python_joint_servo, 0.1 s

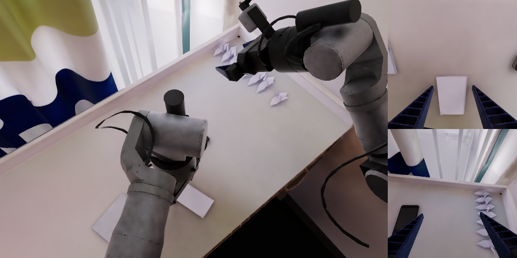R joints -27 -12 -9 -114 -14 80 -93, 534 -237 188, 80 10 -60, 13 -99 2, 103. L joints -59 18 -46 -67 49 91 22, 390 41 17, 0 -1 -100, 31 -95 1, 69. Camera 197 157 713, 39 -31 -87, -62 -78 0
right.servo_j([-0.470, -0.201, -0.153, -1.987, -0.243, 1.393, -1.624])
right.gripper.move(0.103)
left.servo_j([-1.033, 0.310, -0.796, -1.178, 0.851, 1.594, 0.379])
left.gripper.move(0.069)

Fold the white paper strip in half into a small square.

left.servo_j([-1.054, 0.323, -0.841, -1.168, 0.879, 1.570, 0.365])
left.gripper.move(0.068)
